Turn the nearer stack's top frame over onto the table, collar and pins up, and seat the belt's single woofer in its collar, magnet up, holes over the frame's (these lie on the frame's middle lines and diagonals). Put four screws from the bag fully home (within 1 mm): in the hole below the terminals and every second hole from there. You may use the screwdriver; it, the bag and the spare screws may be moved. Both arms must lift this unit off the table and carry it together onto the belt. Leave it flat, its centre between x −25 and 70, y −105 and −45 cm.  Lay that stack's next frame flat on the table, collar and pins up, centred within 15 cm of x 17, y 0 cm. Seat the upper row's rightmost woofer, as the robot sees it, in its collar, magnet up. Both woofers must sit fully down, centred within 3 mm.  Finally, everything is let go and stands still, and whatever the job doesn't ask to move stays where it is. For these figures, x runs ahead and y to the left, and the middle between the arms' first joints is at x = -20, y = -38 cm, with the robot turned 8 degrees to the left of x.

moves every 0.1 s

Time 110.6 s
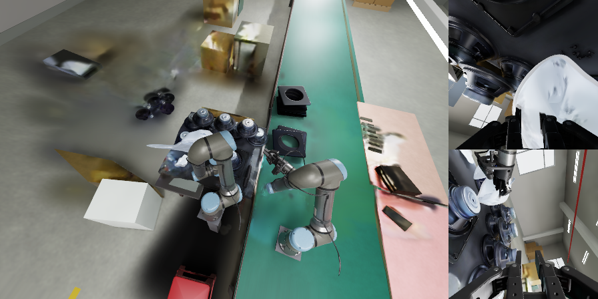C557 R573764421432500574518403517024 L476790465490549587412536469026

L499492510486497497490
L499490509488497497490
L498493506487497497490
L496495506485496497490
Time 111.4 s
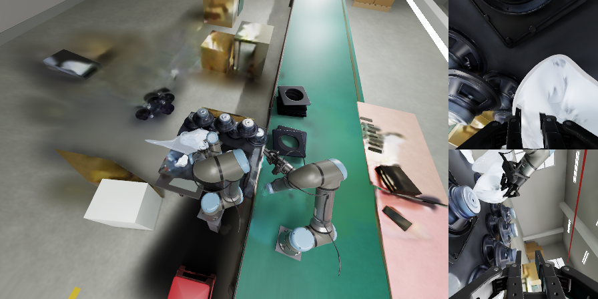C557 R573764421432500574518403517024 L473788467492582557419527449026

L486502491482498495490
L486502490483498495490
L489502492487499497490
L488502492488499497490
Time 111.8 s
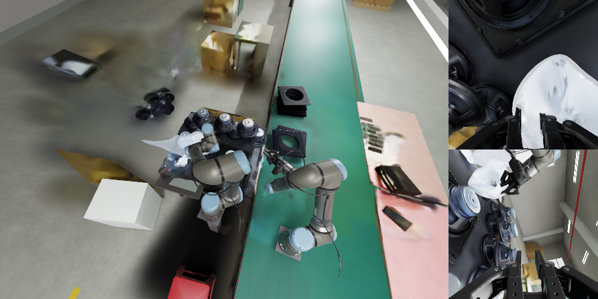C557 R573764421432500574518403517024 L468789464496592539421521442026

L489503491489499497490
L486504490488499496490
L490503492491499497490
L489503492492499497490
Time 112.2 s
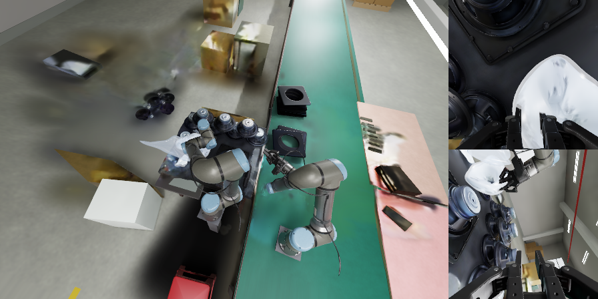C557 R573764421432500574518403517024 L465790460499596526422516439026

L489504491492499497490
L486505490490499497490
L487505490490500497490
L491503494493500498490
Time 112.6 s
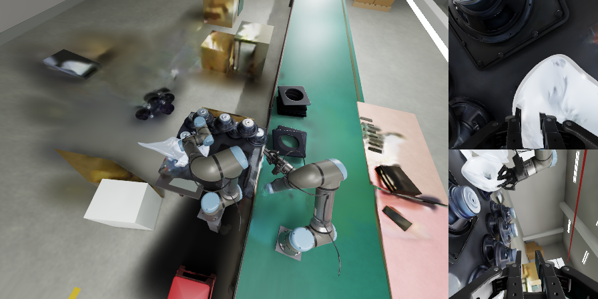C557 R573764421432500574518403517024 L461792457503599515423512437026

L491502493494500498490
L490503493494499498490
L487504490492499497490
L487505490492499497490
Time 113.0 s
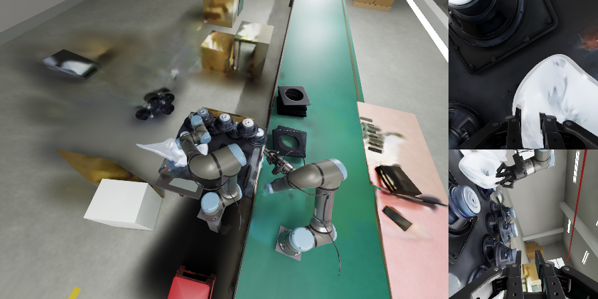C557 R573764421432500574518403517024 L458793454505600508424509436026

L488504490492499497490
L487504491492499498490
L487504491492500498490
L487505490492500497490
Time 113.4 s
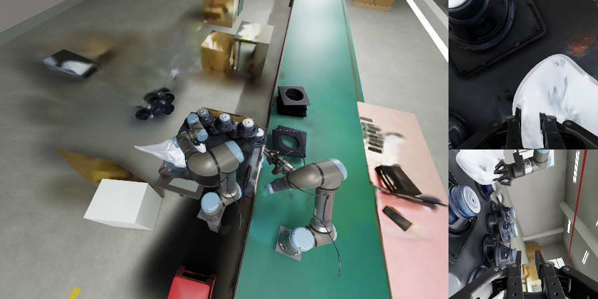C557 R573764421432500574518403517024 L453795450509600496424504435026

L487505490491499497490
L488505491492499497490
L488505492492499498490
L488506492491500497490
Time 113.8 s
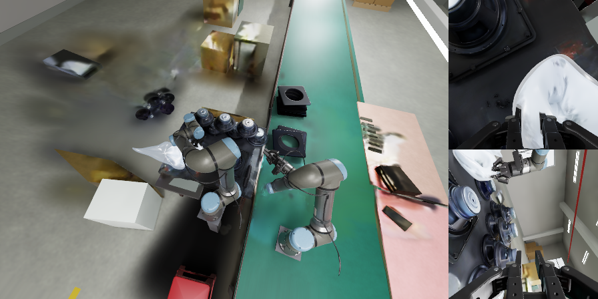C557 R573764421432500574518403517024 L449797447513598486425500434026

L487507492489499496490
L488507493490500496490
L489508493489499496490
L489509494488500496490
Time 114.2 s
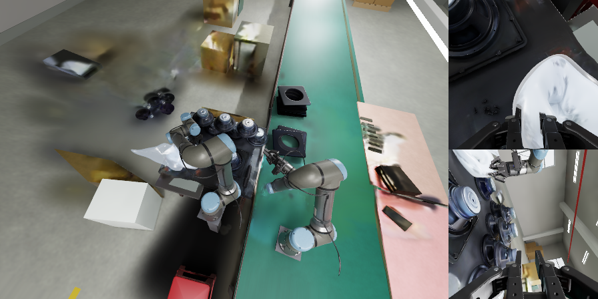C557 R573764421432500574518403517024 L445800444517595472425494434025

L488510495487500496490
L488511496486500495490
L489511497485500495490
L490510498487499495490
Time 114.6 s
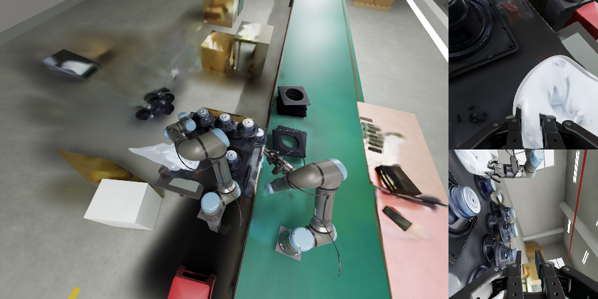C557 R573764421432500574518403517024 L441804443523587456425487436025

L492511498489500496490
L492512498490500496490
L495513499493500498490
L497511500497500499490
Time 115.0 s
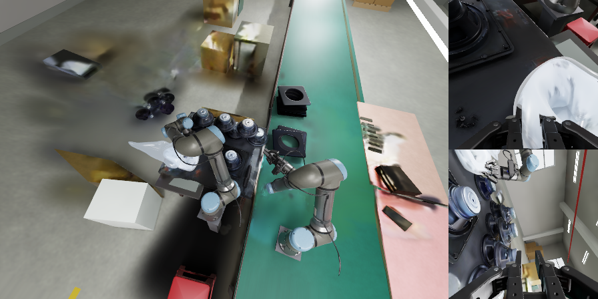C557 R573764421432500574518403517024 L439808442526581447424483437024

L499506501500500500526
L499501501500500500526
L497494504500500500526
L496489507500499500518
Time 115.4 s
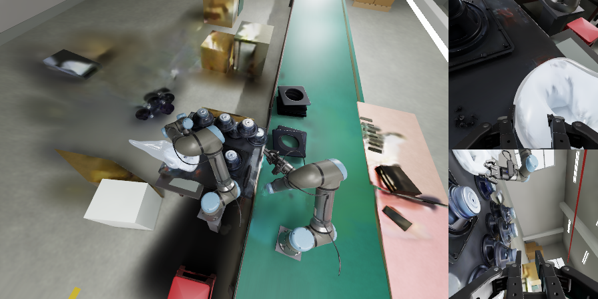C557 R573764421432500574518403517024 L439808443526581447424483437047

L495486510500500500506
L496488509
L496488509
L495488509
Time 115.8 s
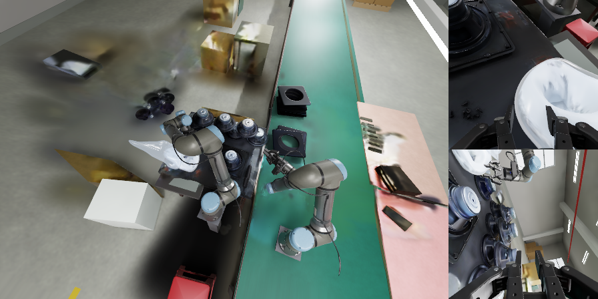C557 R573764421432500574518403517024 L437803446526580447424483437050

L495487509
L495487510
L497491507
L497490506
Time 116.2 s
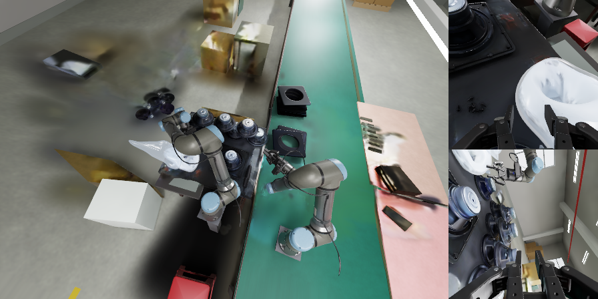C557 R573764421432500574518403517024 L436799449526580447424483437050

L498488505
L497485507
L498485505
L499485503
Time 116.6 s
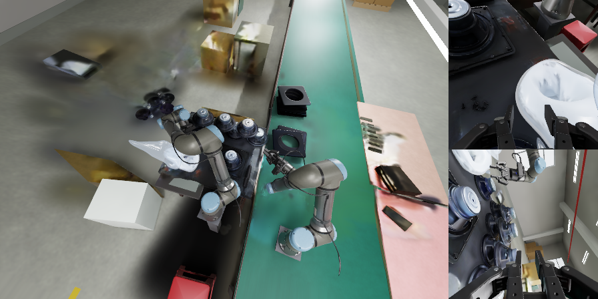C557 R573764421432500574518403517024 L435795451526580446424483437050

L500486501
L500484501500500500467
L500483501500500500467
L500481501501499500468
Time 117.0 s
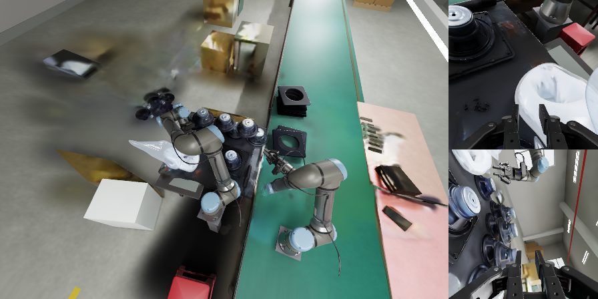C557 R573764421432500574518403517024 L435790451526580446424483437034

L499485501501499500483
L499491501
L499496501
hold
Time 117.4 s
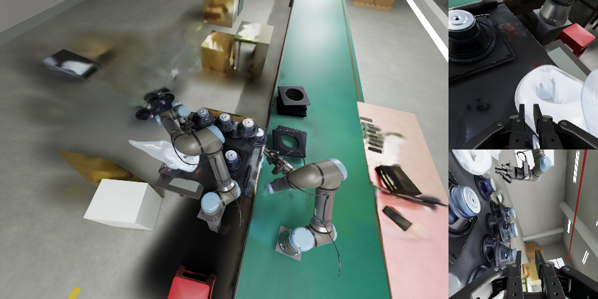C557 R573764421432500574518403517024 L435787451527580447424483437017

hold
L500501501501500501500
L502506504503501502500
L506513509506502503500
L511520514509503504500
L514525518512504505500
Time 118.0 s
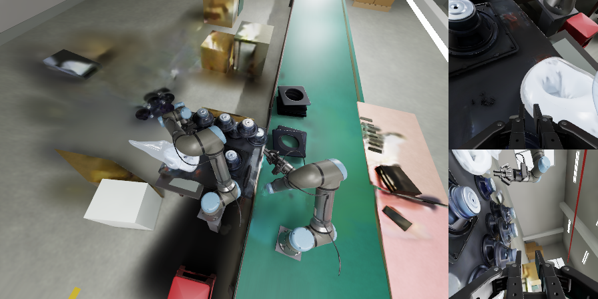C557 R573764421432500574518403517024 L437792455522585453424485437017

L517527519514504507500
L520527521515505507500
L523526521516505507500
L524525521517506507500
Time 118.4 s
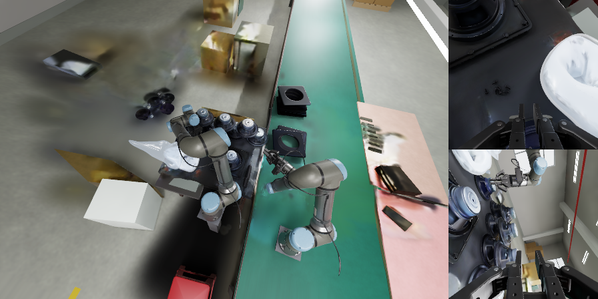C557 R573764421432500574518403517024 L444802462512594469421490440017

L525522518518505507500
L525518516517505506500
L525514513516505505500
L523510511514505504500
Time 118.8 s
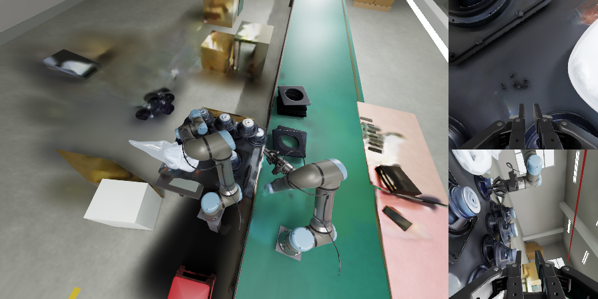C557 R573764421432500574518403517024 L452808468504599489418497443017

L520507508512504504500
L515504505509503503500
L510503503506502502500
L505501501
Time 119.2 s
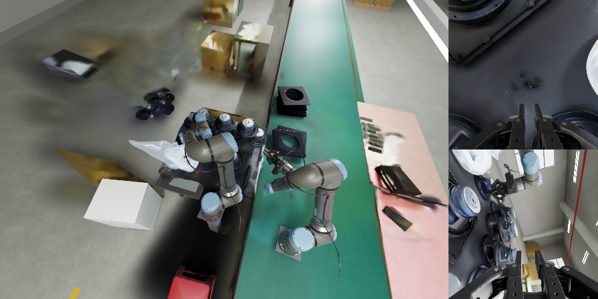C557 R573764421432500574518403517024 L457810470500600500416500446017

L502500500
hold
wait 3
L503505501500497500495
L505511502500494500495
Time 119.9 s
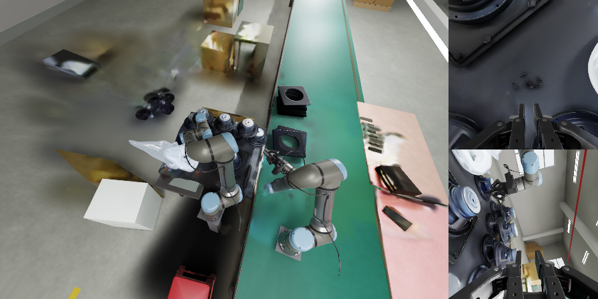C557 R573764421432500574518403517024 L458811470500600500417500445014

L507516502500492500495
L505512501499495500500
L505511501499494500500
L505512501499493500500
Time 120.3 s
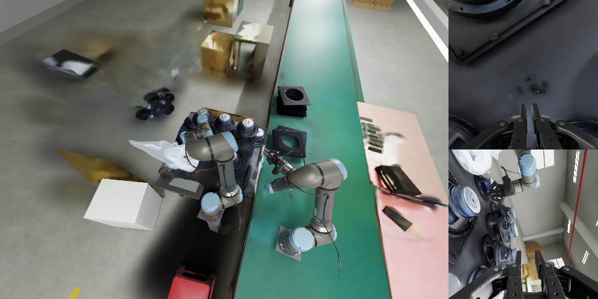C557 R573764421432500574518403517024 L460814470500600500420500439011

L506516502500491500500
L504512501500495500500
L504512501500495500500
L505513501500494500500
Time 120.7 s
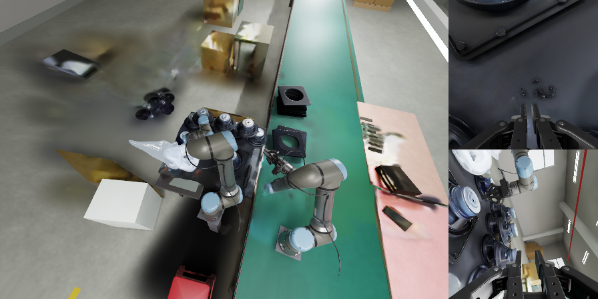C557 R573764421432500574518403517024 L462819471500600500427500432011

L507517501500491500500
L505511501500494500500
L502510500
L500510499
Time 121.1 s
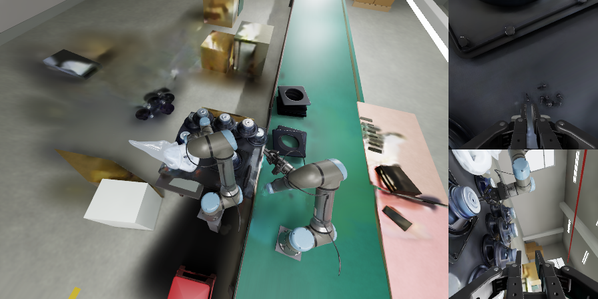C557 R573764421432500574518403517024 L463823472500600501431500428011

L500511499
L500510500
L500507500
L500507500
